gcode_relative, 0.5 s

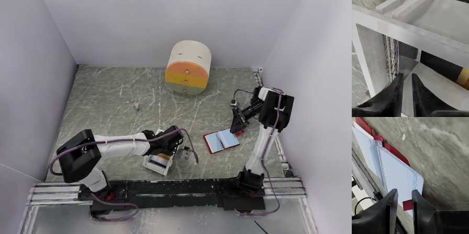R 291 -312 21, -25 76 -61, 18 -58 -80, 19. L 216 44 62, 43 -27 -86, -81 31 -50, 9. Camera -175 35 938, 51 -5 -86, -3 -100 4

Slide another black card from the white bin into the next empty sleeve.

T1 G91 G1 X0.0 Y0.0 Z0.0 A0.0 B0.0 C0.0 S19.5
T2 G91 G1 X1.8 Y-3.5 Z6.0 A-0.8 B-0.5 C-0.1 S8.3
